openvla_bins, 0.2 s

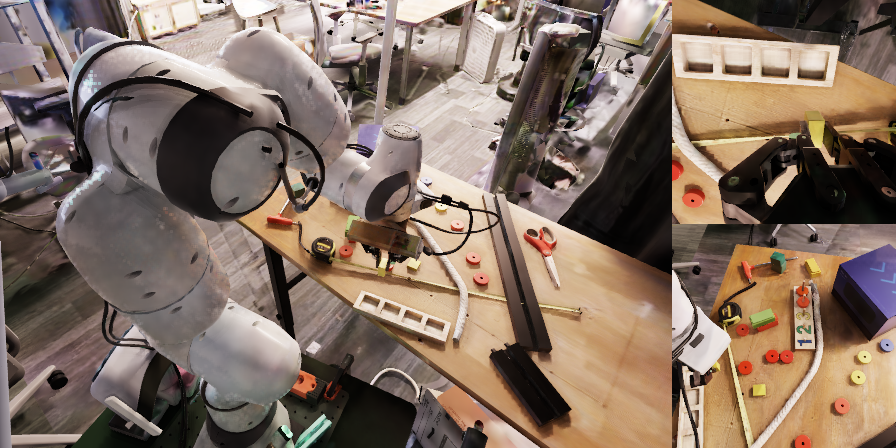R 110 91 922, -1 74 68, -93 -26 27, 15. Camera 781, -1 -73 -68

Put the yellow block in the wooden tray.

149 154 109 129 133 133 0
